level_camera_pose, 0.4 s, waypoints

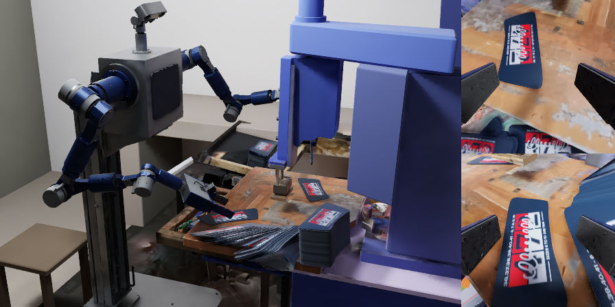R -14 798 1646, 82 53 21, 22 4 -97, 86. L 281 771 2024, 1 70 -71, -100 1 0, 86. Camera 846, 0 34 94, 100 0 0
R497699661582553521522504403086 L570693756501570429400501500086

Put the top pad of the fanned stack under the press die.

R494702663582553523523505403086 L570694756501570429400501500086
